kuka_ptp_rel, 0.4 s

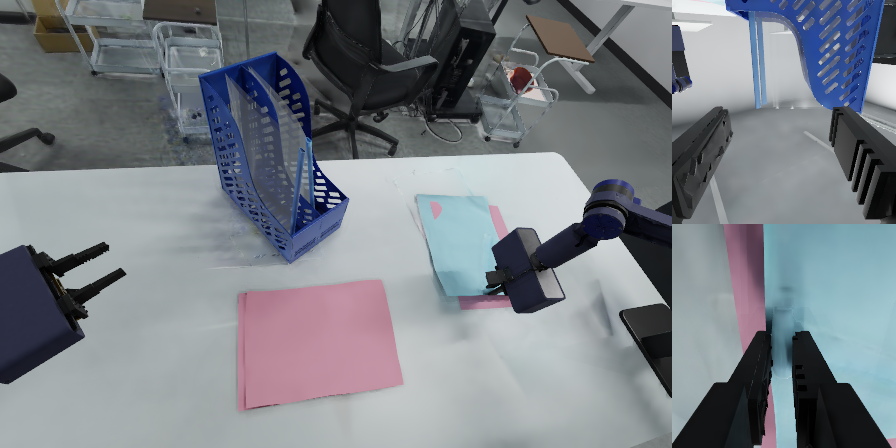R joints -43 3 56 -120 76 72 -43, 402 -554 53, 0 0 -100, 97 -22 0, 8. L joints 46 80 -72 -101 -85 46 -114, 551 157 204, 44 -90 -1, 90 44 0, 44. Base. Head -20 60. Camera 291 -22 671, 47 -30 -83, -29 -94 18

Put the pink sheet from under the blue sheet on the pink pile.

R: PTP_REL {A1 3.23, A2 9.32, A3 2.28, A4 1.51, A5 -4.46, A6 9.97, A7 1.08}
R: GRIP(0.0)
SET_base({forward 0.0, left 0.0, turn_left -0.16})
